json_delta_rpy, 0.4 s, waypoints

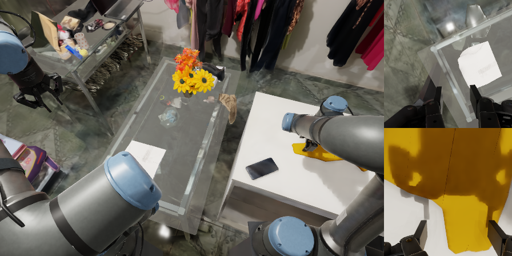R 447 -554 87, 0 0 -100, -99 11 0, 71. L 357 457 503, -1 -1 -100, 76 -65 0, 36. Camera -95 -11 1031, 56 2 -83, 1 -100 -2

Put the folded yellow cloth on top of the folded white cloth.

{"right": {"position": {"x": 0.4, "y": -0.1, "z": 7.9}, "rotation": {"roll": -0.1, "pitch": 0.0, "yaw": -0.1}, "grip": 0.68}, "left": {"position": {"x": 0.1, "y": -0.4, "z": 0.6}, "rotation": {"roll": 0.1, "pitch": -0.4, "yaw": 0.5}}}
